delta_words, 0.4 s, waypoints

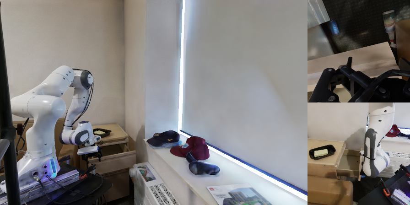R -456 622 1110, 12 98 17, -98 14 -11, 86. Camera 531, 0 13 99, 100 -1 0

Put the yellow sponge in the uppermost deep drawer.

R left 27 up 106 away 45 tipnear 5 ccw 13 tipleft 2 open 1
